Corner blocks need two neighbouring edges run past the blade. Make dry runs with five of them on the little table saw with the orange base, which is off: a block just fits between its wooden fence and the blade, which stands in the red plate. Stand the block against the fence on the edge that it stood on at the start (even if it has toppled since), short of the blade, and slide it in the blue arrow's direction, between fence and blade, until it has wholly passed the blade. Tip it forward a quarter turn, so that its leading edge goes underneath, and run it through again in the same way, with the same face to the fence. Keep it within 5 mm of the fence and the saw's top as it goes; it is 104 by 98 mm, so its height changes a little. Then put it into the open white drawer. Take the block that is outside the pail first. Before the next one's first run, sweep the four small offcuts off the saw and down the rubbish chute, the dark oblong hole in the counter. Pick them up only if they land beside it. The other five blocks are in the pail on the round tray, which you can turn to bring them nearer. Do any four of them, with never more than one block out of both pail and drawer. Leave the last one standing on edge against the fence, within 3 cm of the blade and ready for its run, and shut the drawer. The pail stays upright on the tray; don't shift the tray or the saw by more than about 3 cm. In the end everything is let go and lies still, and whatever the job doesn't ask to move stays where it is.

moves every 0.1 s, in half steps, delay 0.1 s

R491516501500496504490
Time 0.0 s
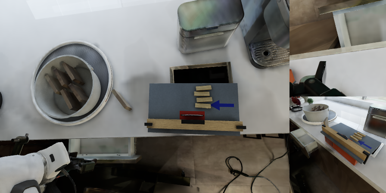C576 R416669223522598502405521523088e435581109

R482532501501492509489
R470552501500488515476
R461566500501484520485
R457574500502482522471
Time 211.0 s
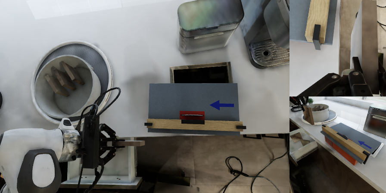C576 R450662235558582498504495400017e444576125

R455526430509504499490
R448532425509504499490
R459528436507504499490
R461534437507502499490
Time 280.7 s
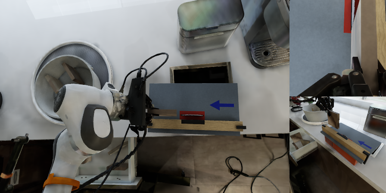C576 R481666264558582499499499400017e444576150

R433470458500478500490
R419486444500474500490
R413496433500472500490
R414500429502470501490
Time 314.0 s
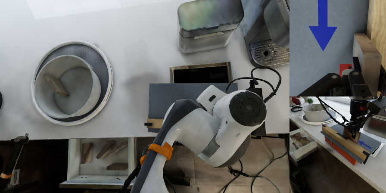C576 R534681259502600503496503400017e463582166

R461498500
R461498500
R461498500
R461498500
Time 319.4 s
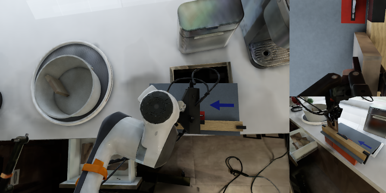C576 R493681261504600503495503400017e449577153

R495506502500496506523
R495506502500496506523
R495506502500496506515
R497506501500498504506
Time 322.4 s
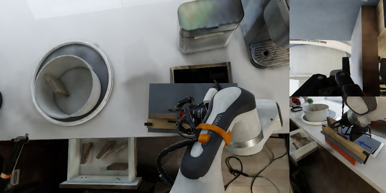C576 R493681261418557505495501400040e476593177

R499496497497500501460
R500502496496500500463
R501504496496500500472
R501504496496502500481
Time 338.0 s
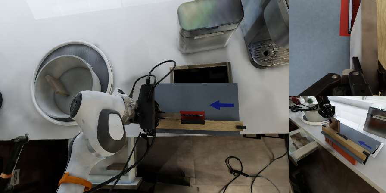C576 R486678261558581498498499400017e445577153

R476500501
R478496502
R480490501
R484490502
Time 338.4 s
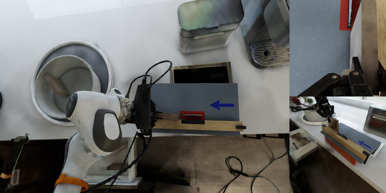C576 R483678261558581498498498400017e444576153

R488492502
R492496503
R494500504
R494500504
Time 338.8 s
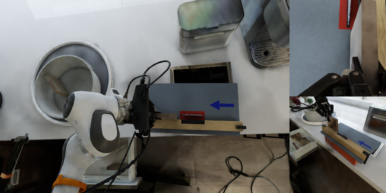C576 R483677261558581498498499400017e444576152

R494500504
R494500504
R498500506
R500498506
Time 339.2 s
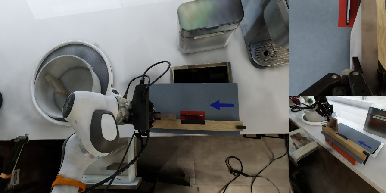C576 R482677261557582498498499400017e444576152

R502498505
R502498505
R503500503
hold
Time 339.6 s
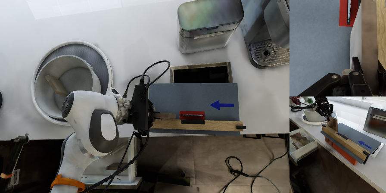C576 R482676261557582498497499400017e444576152

hold
hold
hold
hold
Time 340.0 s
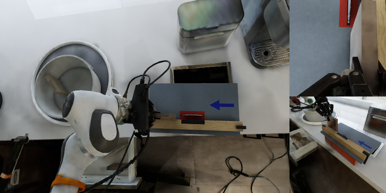C576 R482676261557582498497499400017e444576152

hold
hold
hold
hold
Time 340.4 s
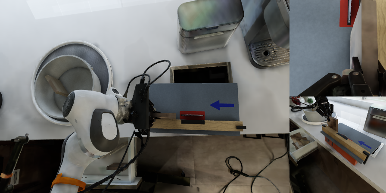C576 R482677262557582497498498400017e444576153

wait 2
R501480503
R502462505
R503434508
R501414507
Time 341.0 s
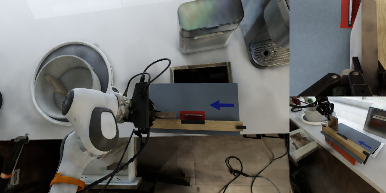C576 R482673263557582497498498400017e444576152

R489418496500496500490
R476428484
R454452464500490500490
R435472448500488500490
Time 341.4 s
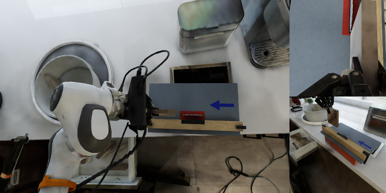C576 R481663263557582497499498400017e443576149

R445486450503490499490
R441496437503490499490
R440500430503488499490
R432502423503488499490
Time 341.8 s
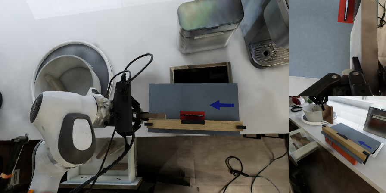C576 R472661259556583500505497400017e441575143

R446500435503490499490
R445498433503490499490
R441500431504490500490
R433500426504488500490
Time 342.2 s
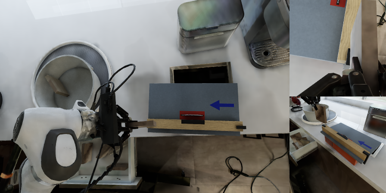C576 R461661251556583503511496401017e440575133

R446500435505490498490
R445500433505490498490
R443504432505492498490
R435506426504490500490
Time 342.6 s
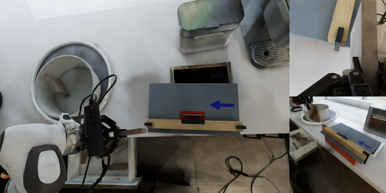C576 R452661244556583506517496402017e439576126

R449506439504492500490
R448510436507492499490
R448516436507494499490
R440522430507492499490
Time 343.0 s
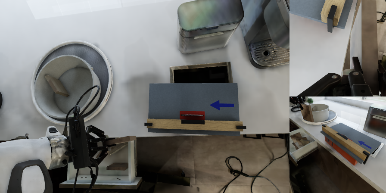C576 R442662236555583509523495403017e440577119

R452518442507496499490
R454524443509494499490
R452532442508494501490
R447540438508494501490
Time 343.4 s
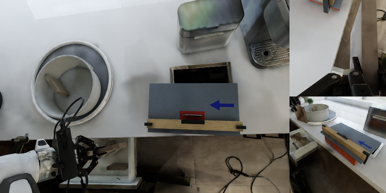C576 R431665228555583512529495405017e441579114

R458534449508496501490
R459538453508496501490
R456546454510494502490
R450554452510494502490
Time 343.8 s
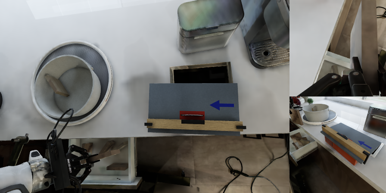C576 R423670221555583514533494406017e442580111

R460548460510494502490
R459550462510494502490
R455552462511494504490
R448560458511494504490
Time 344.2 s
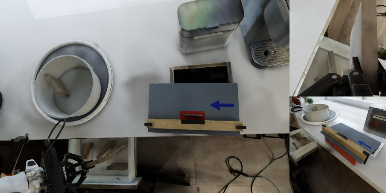C576 R416677214554582517538494408017e442580110

R458552466509496504490
R460560466509496504490
R460568471507496503490
R457576468507496505490
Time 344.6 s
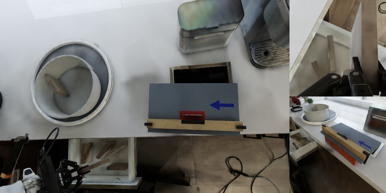C576 R409683209554582520542495409017e442580111

R464588472507496505490
R473590481507498505490
R486584488507500505490
R493562495507502503490
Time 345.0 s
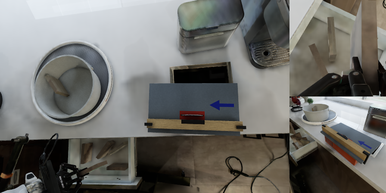C576 R403694205552583521545495411017e439578115

R501552503508502501490
R505544509508502501490
R506542511510502502490
R507538509510502502490
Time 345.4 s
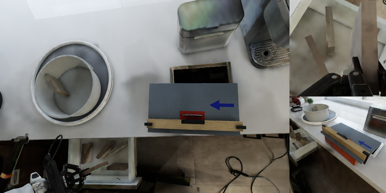C576 R402701203552583521544494411017e437577121

R507534509510502502490
R508530507508500501490
R508528507508500501490
R508528507510500502490
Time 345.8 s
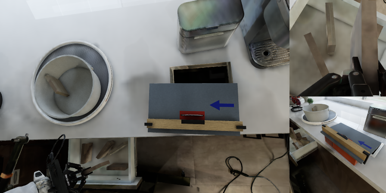C576 R402705204552583521544494411017e435577125

R508526507510502502490
R508522507510502502490
R508516507509502504490
R506510507509500504490
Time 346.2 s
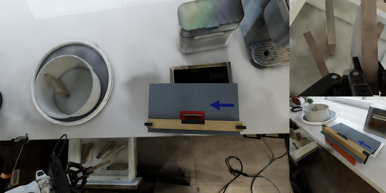C576 R402708204553583520544494410017e434576127

R508508507509500504490
R508506507510500502490
R509506506508500501490
R509506504508500501490
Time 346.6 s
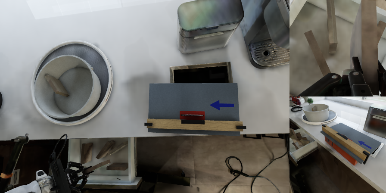C576 R402709204552583522544496410017e434576128

R507504503
R506500502
R503496503
R501494503
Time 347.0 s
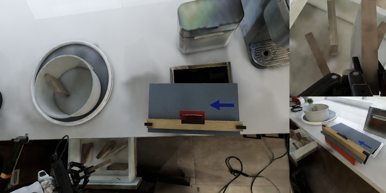C576 R403710204552582523544498410017e434576127

R501494503
hold
hold
hold
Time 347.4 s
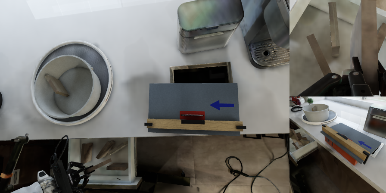C576 R403709205552582524544499410017e434576126

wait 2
R490512492498496499490
R483522484498492499490
R480538481498490499490
R479554478498492499490
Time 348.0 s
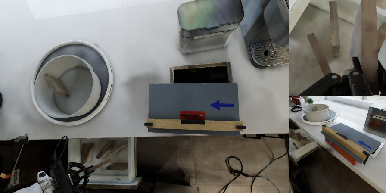C576 R402710204551582526547499412017e434576128

R483570483
R486582486
R489590491
R490596494493504501490
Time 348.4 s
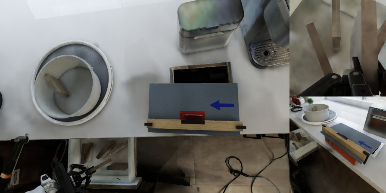C576 R401717203551581530550500413017e431576134

R488596493492504503490
R481590493492504503490
R478572495494506504490
R477562497494506504490
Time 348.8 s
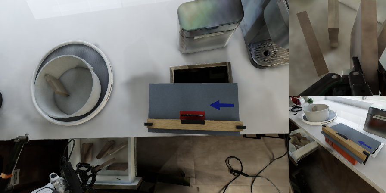C576 R402730202551581529551499414017e428578151

R480554501495506502490
R484548502497506501490
R488542502497506501490
R490536503
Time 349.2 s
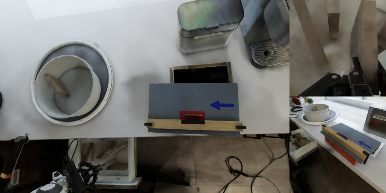C576 R401736201549582528550499413017e426581162

R492532503
R492530503
R492530503
R492526503
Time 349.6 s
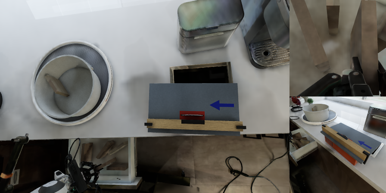C576 R401739201549583527550499413017e426583167

R492520503
R492514503
R494510504
R496508505
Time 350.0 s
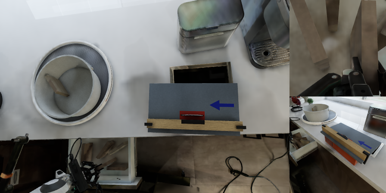C576 R401741201549583526549499413017e425584170

R496506505
R497506503
R497504501
hold
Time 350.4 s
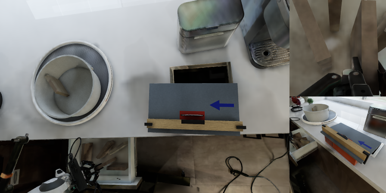C576 R400742202550582526548498412017e424585172

hold
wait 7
R502498501
R502502501
hold
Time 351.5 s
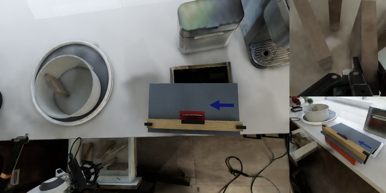C576 R400742202550582526548498412017e424585173

hold
R503502499500500500514
R501502496500500500511
R501502496500500500511
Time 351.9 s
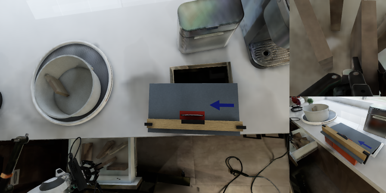C576 R400742202550582526548499412021e424585173

hold
hold
R503502497
hold
hold
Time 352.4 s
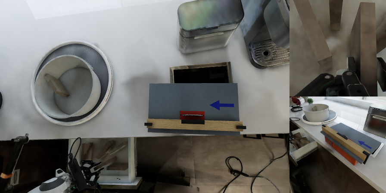C576 R400743202550582527548499413028e424585172

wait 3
R498482499
R498462499
R498430499
R500402500499502502500
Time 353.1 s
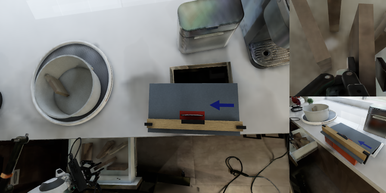C576 R400741201551582525547498412028e425583167

R503368503500506504500
R508346507503512508500
R506336522505518515500
R504334534505522519500
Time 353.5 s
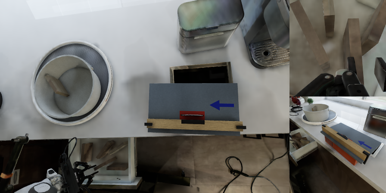C576 R398723201550584519538498408028e429578147

R498348549501526524500
R488364558496530531500
R478382566490532535500
R467398571486534535500
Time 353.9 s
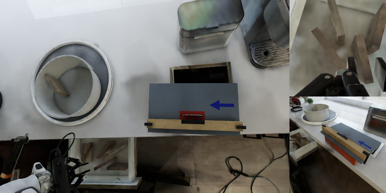C576 R397704208542589515524504403028e435576127

R461408575481534536500
R456414577481534537500
R454418583481534537500
R450424588481536537500
